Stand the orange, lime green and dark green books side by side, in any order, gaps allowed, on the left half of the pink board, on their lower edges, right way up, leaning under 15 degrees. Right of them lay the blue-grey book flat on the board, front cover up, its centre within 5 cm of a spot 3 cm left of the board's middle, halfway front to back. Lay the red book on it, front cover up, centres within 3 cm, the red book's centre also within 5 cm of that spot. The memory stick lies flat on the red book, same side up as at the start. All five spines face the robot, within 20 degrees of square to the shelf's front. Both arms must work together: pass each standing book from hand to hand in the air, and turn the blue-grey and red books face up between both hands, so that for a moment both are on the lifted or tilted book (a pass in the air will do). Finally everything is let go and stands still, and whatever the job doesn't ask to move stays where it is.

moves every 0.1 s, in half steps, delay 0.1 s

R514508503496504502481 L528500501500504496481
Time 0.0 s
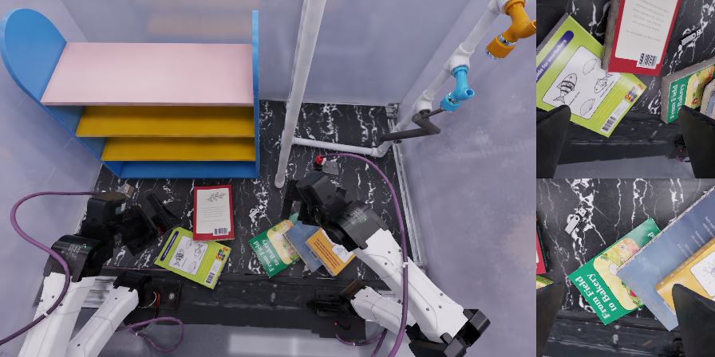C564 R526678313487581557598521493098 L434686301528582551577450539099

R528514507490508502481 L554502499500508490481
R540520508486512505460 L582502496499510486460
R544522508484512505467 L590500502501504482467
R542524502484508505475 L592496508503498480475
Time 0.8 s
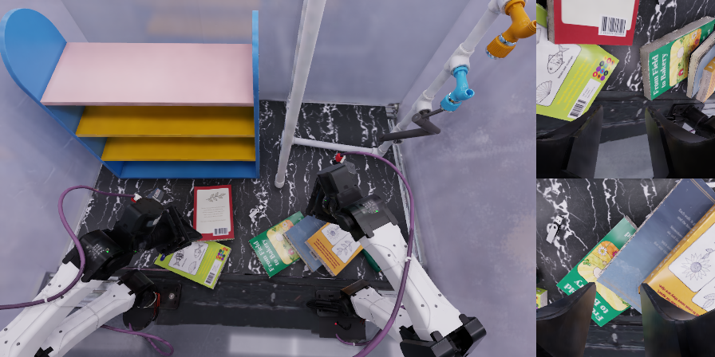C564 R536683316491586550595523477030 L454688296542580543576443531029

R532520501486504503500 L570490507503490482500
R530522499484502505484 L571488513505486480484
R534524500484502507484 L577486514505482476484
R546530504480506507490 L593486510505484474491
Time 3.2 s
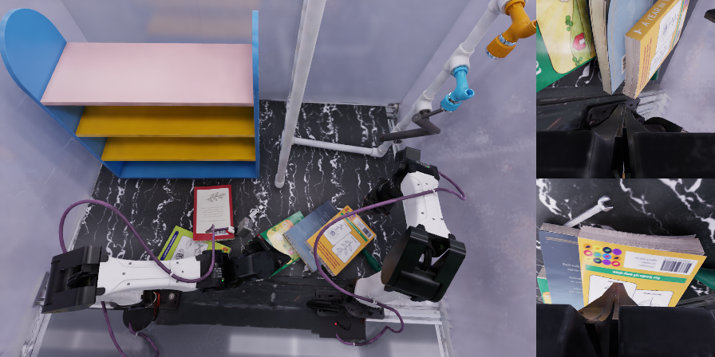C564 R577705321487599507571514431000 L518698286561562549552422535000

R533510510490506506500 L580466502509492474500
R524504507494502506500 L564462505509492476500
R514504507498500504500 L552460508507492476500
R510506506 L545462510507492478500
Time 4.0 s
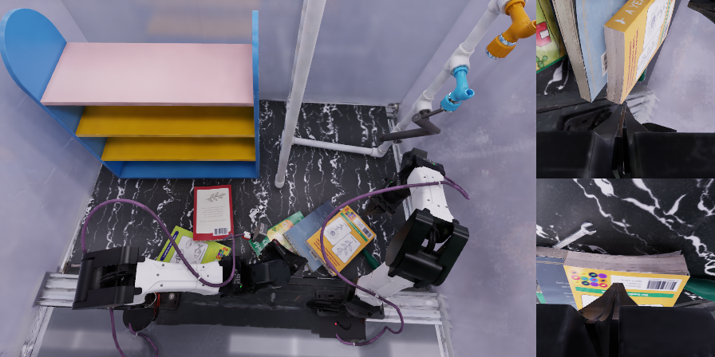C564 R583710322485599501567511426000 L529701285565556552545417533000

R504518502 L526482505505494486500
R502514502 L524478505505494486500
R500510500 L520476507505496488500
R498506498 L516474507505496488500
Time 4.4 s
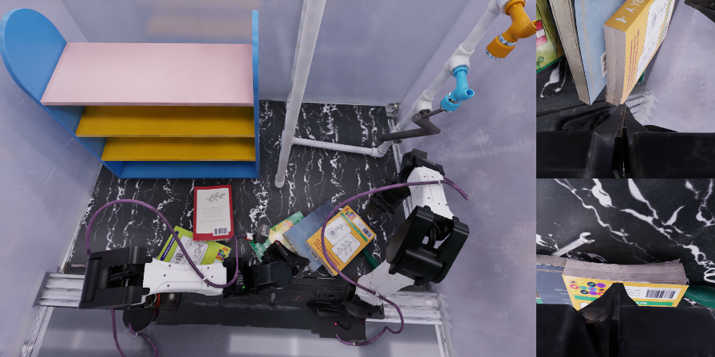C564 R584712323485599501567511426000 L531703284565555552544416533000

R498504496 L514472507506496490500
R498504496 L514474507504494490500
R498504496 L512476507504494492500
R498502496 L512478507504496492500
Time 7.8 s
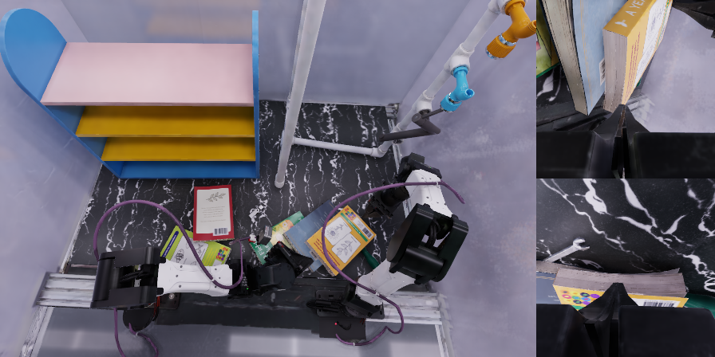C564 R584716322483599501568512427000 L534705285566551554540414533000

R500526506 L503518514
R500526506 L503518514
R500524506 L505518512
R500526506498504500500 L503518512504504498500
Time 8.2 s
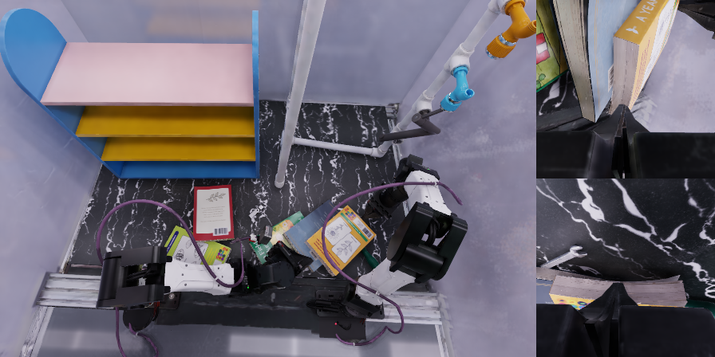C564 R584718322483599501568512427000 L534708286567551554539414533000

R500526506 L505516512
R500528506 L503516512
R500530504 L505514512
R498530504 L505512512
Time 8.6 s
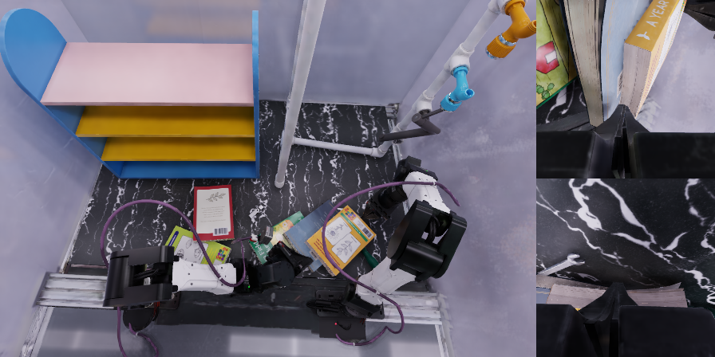C564 R584721322483599501567512427000 L535711286567551554540414532000

R500528504 L505512512
R500528506 L503508512
R500528508 L500504510
R500530508 L500500510
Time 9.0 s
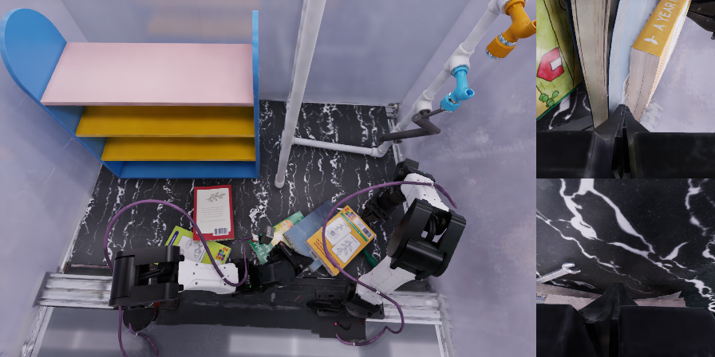C564 R583724322483598500567512426000 L535713287567551553540414532000

R500530506 L498500510
R500526506 L498500510
R500526506 L498502510
R500526506 L498502508
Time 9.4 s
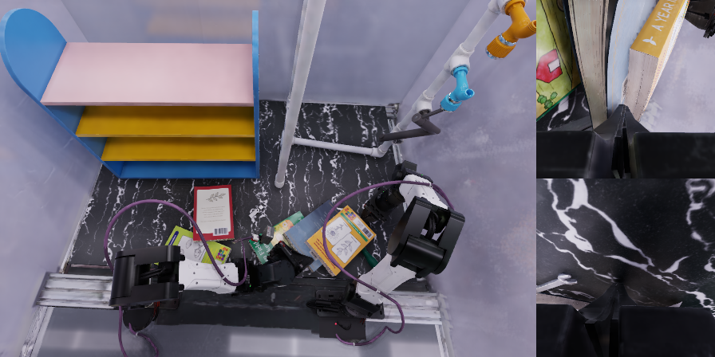C564 R583726322483598500566512426000 L535713287568551553539414532000

R500500500 L500500500500500500500
L500500500
R500498500
hold
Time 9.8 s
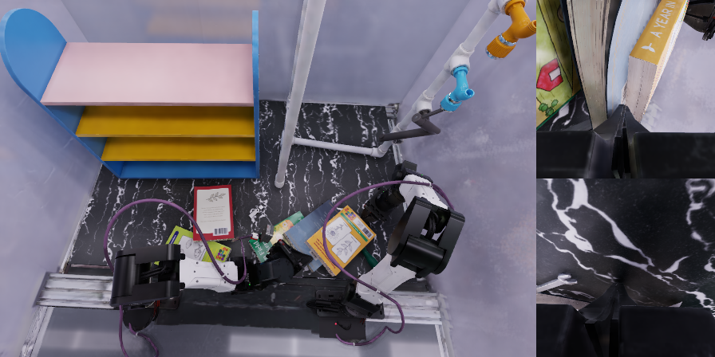C564 R583726322483598500566512426000 L535713288568550554539414531000

R496492502 L500500504
R494486504502500500500 L498500506
R488486501 L507500514
R486486497 L517500519
R484488495 L521498517
R482488495 L525494515
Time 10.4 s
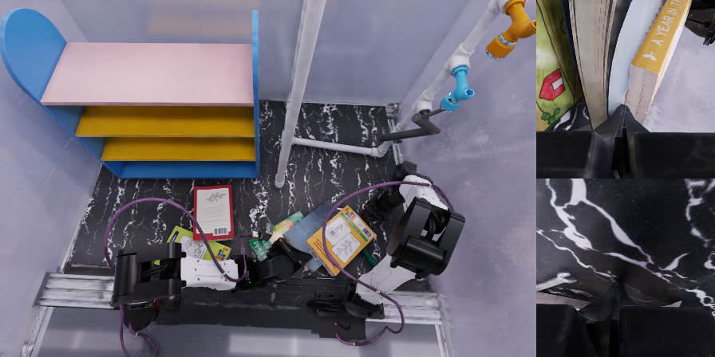C564 R583726321483598501566512426000 L535714290568551554539414532000

R469490479492498506500 L523476519504496492500
R456490462483496515500 L523458525505492486500
R452488456479496517500 L523430527507488476514
R448486448475496519500 L527400531508486466512
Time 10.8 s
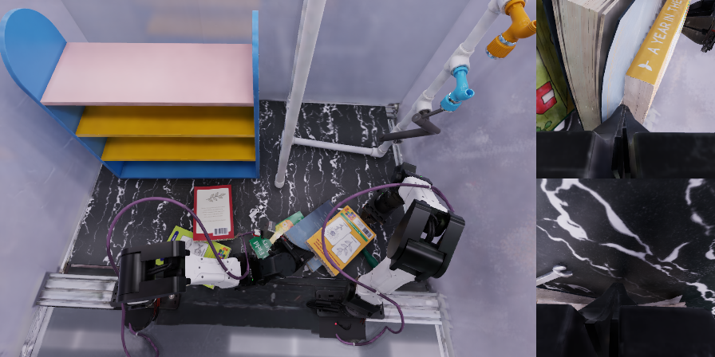C564 R582725320482598500566512426000 L537714291568550554539414532000

R445486446475498521500 L530392533508484464511
R441484439471498523500 L524390533512486463518
R441484437471498523500 L522384535516486461518
R439482435469496523500 L520380539522486461524
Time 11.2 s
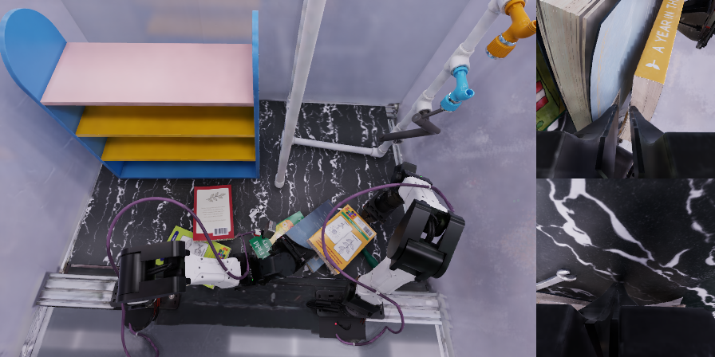C564 R583726321484599503566513426000 L538712292569548554536412531019

R435482427465496526500 L518384543528486463513
R439482433469496523500 L526380551532486460509
R443484437471496523500 L533378557534486460500
R447484442473498519500 L541386562532486462500
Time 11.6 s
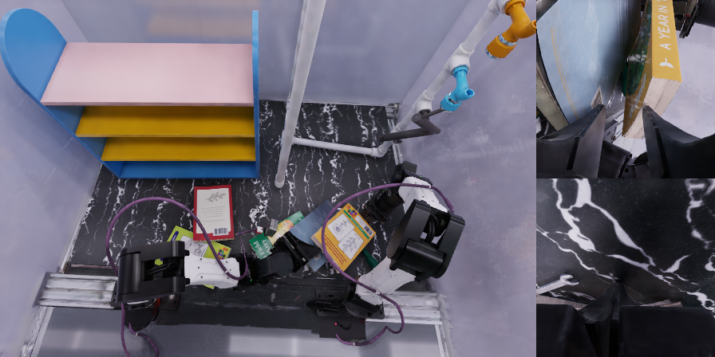C564 R583726322485599504566513426000 L539707292573539555532408522036

R452486450477498517500 L543406568532486466500
R452486448477498519500 L535442566525486479500
R449486446475496519500 L525472563520484491500
R454486450477496517500 L515464557514484491510
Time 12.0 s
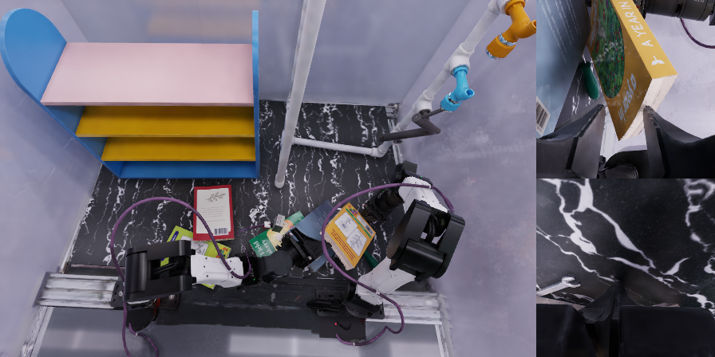C564 R584726323486599505566513426000 L545698294579522557519402511037

R458486458481496517500 L512448549510486490510
R462486464483496515500 L516424539509490482517
R471488477488496511500 L523396521509494474511
R473488479490496508500 L531412521501496484524
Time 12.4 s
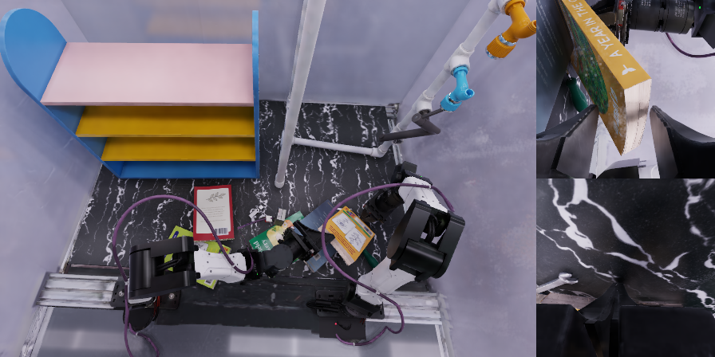C564 R583726322484599503566512425000 L547694299578517561516402507052

R473488481490496508500 L537426524492496492517
R471488477490496510500 L539444528486496501510
R469488475488496511500 L533464528480496509500
R467488474486496511500 L527484527477496513500
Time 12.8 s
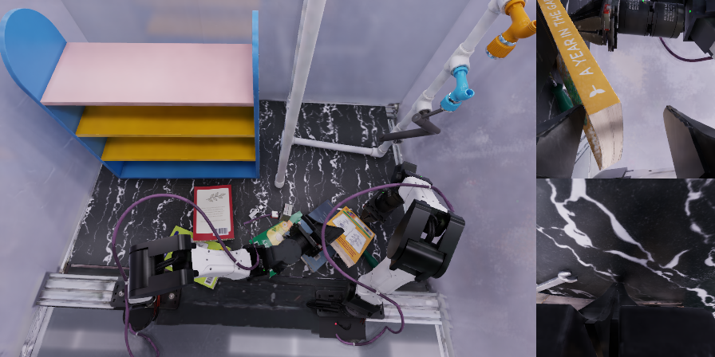C564 R583726321484599502566512425000 L551690301577519561517402509072

R465488472487496513500 L527494523475498517500
R467488472487496513500 L519502515475498517486
R467488472487496513500 L510510510475498517486
R467488472487496513500 L502520502475496519478
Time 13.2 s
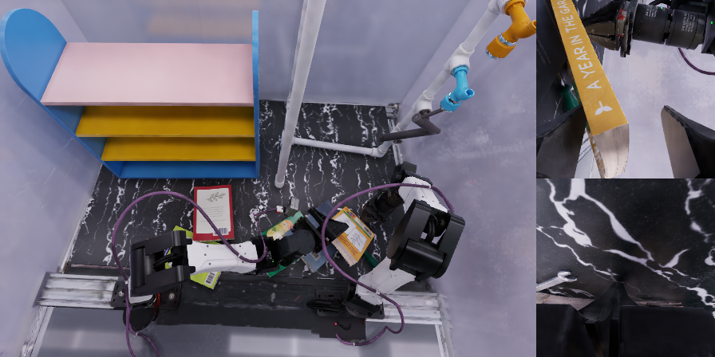C564 R583726321484599502565512425000 L554692304574533558528406518064

R467488474487496513500 L500520500475496519487
R469488477488496511500 L496522496480496511460
R473488481490496508500 L492524494486496503460
R477490483492498508500 L496510496492494496460
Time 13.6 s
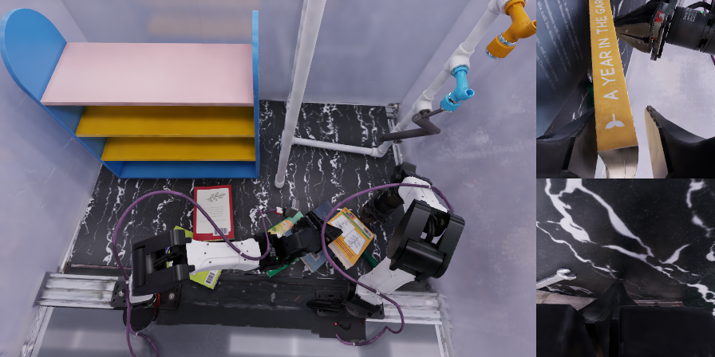C564 R582725320483599501566512425000 L552700302569549554541413527031

R479490483492498508500 L506484504497492486478
R494482498496498504500 L506460504499494488478
R505474512500498500500 L504446504499494488478
R509472516502498500500 L504440504499494488490
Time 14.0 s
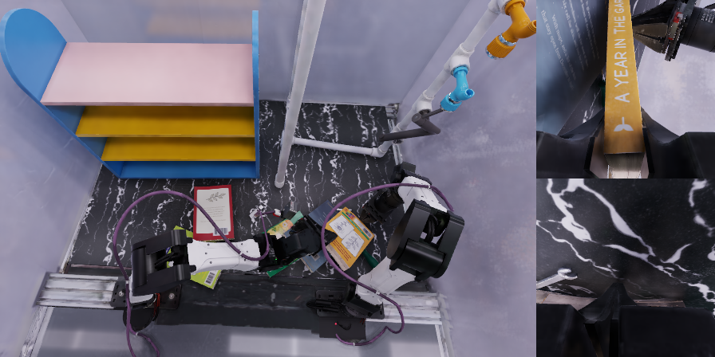C564 R582725320483599501566512426000 L551702302568550553542414528022

R515444519 L496414496499494488490
R521422521 L488386491499494488490
R521430519 L488386491499494488490
R521454517506500496500 L494392492501494488490
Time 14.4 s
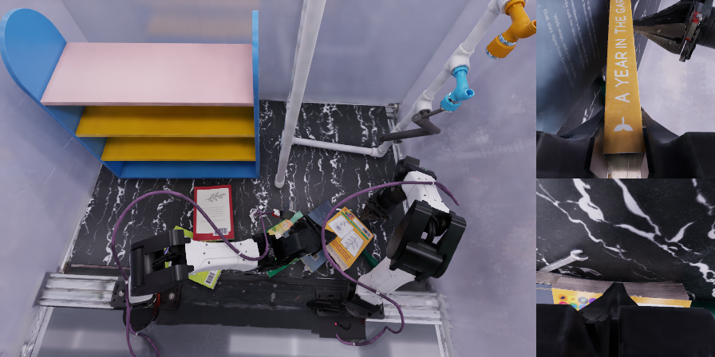C564 R582718322481598499566512426000 L549701301567552553543415530022

R514478507504500496500 L502402496503494484490
R516488509506500494500 L510410500503494482490
R519488515510500492500 L510412502503494482490
R521490519512500491500 L510410502503494482490
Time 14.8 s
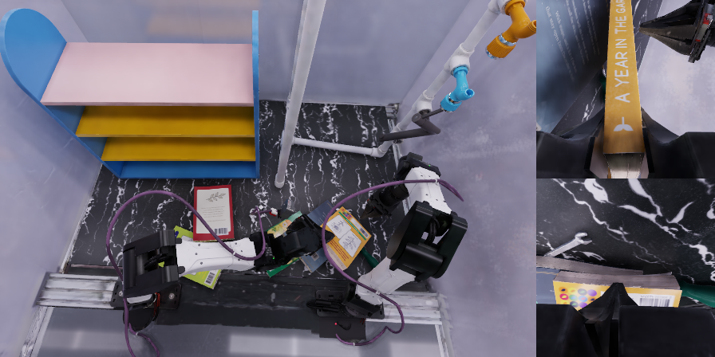C564 R582715321479598497566511426000 L548699301566554553545416530022

R521490521512500491500 L510414502503494482490
R521492519510500492500 L512420501503494480490
R517496515506500494500 L516434499503496480490
R510500510504500494500 L516456499501498484490
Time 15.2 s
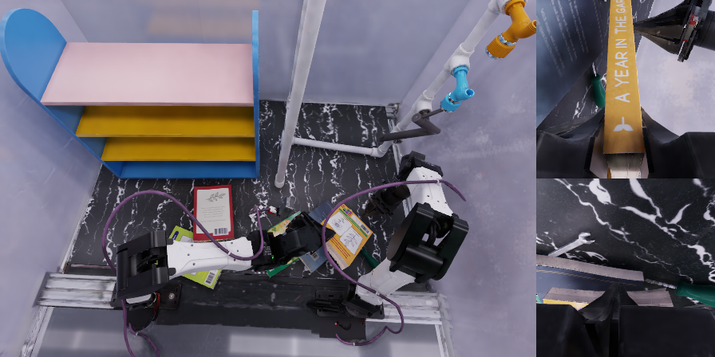C564 R583714322481598500566513426000 L547692301566552555542415530022

R506502504 L512482499502500490490
R504502500 L508498500500502494490
L506502502
L504504500
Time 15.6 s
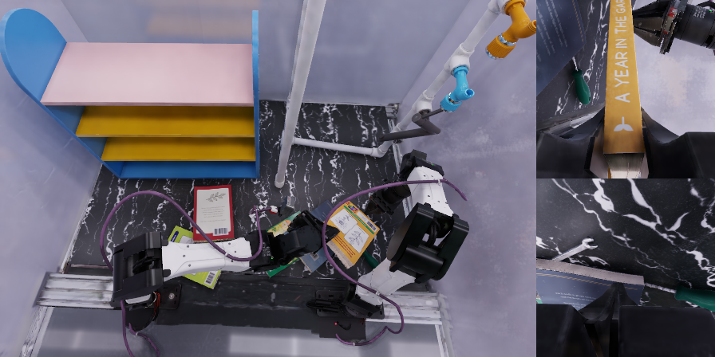C564 R584714324482598501566513426000 L549687301568548556538412530022

L502508500
L500512500
L500514498
L498516498
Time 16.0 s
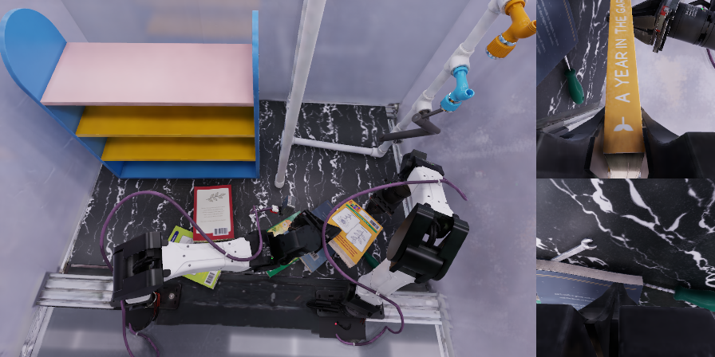C564 R584713324483599501567512426000 L549686301569546556535411530022

L498518496
L498516496
L498516496
L498516498
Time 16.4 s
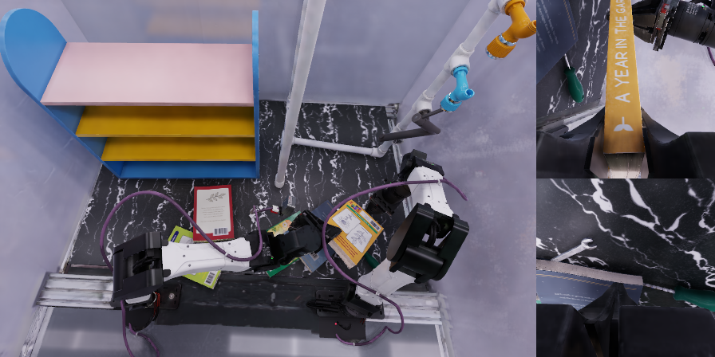C564 R584713324483599501567512426000 L550686301569546555535411530022

L498516500
L498516500
L498514500
L498514500
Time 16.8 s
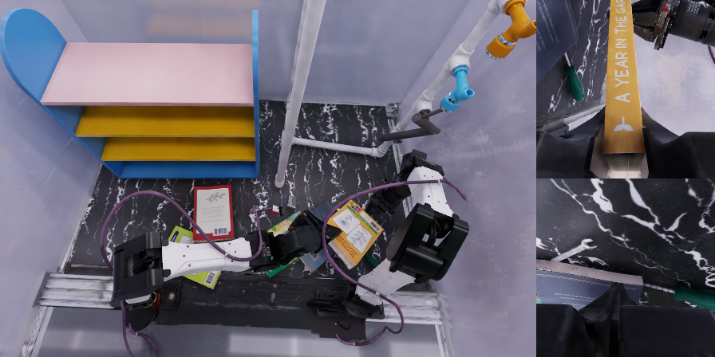C564 R584713324483599501567512426000 L550686301570547555536412530022

L498512500
L498510500
L500508500
L500506500
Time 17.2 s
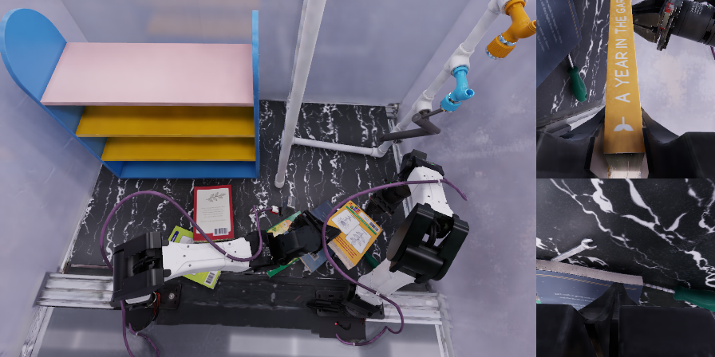C564 R584713324483599501567512426000 L549687301569547555536412530022

L500504500
hold
hold
hold
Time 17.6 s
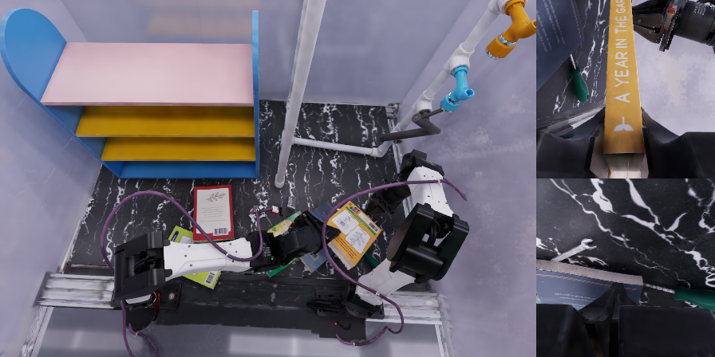C564 R584714323483599501567512426000 L549688301569548555537412530022

R488484511506494502514 L482478501508492498490
R479464523516490501512 L464456500514486493490
R462432538528484501530 L432426499522476491490
R444404553540476500519 L408386498529470485490
R450418548534478502534 L428370503527474479490
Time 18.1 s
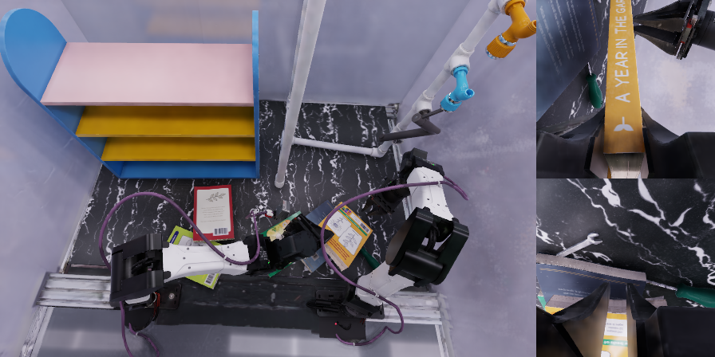C564 R582710325484599506569515429023 L544691300564549559540413529022

R448410548536476506521 L420352510529470473490
R446408545537474510515 L411362514529466475490
R436396541541470514521 L388382511531460481490
R426378540547466516520 L376382504531460483490
